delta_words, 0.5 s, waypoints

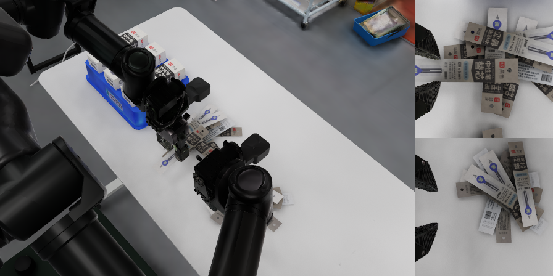R 42 951 479, 8 99 7, 68 0 -73, 46. L -85 1005 694, 2 100 8, 72 4 -69, 34. Camera 1064, 0 80 60, 100 -1 0

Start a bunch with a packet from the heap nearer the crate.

R right 1 tipaway 0 close 1 L left 43 down 4 near 35 tipnear 3 cw 41 tipleft 2 close 6
